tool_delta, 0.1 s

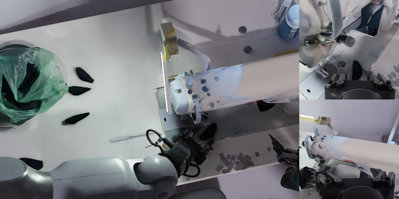R 311 1085 283, -37 58 73, 88 -2 47, 89. L 155 1306 321, 50 67 55, 74 0 -67, 41. Camera 1321, 0 95 31, 100 0 0

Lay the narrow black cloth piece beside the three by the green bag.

L499502506499500500501
